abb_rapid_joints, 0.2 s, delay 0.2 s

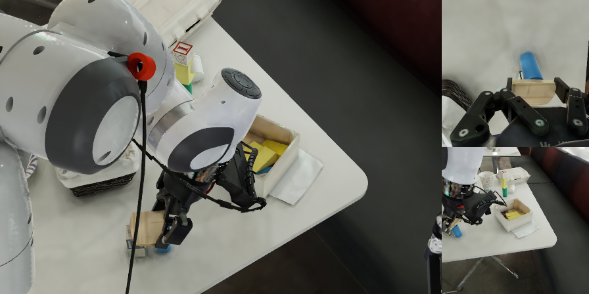R joints -39 13 0 -141 20 133 -147, 329 -200 60, -9 41 -91, -100 -4 8, 67. Camera -386 -210 1163, 62 -8 -78, -13 -99 0
MoveAbsJ [-39.0,12.8,0.1,-141.2,20.3,132.8,-146.8], vmax, fine, tool0;
g_MoveTo 67.1;

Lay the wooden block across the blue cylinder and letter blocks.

MoveAbsJ [-39.0,12.7,0.2,-141.6,20.1,132.8,-147.1], vmax, fine, tool0;
g_MoveTo 88.1;
